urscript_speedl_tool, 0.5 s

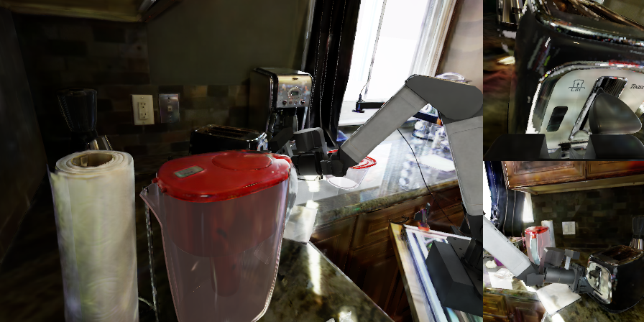R 86 351 738, -75 33 58, 54 -21 82, 9. Camera 401, 1 37 93, 100 -4 0

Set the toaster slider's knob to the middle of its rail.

speedl(in_tool([0.001, 0.016, 0.013, 0.00, 0.00, 0.00]), a=5)
rq_move(230)
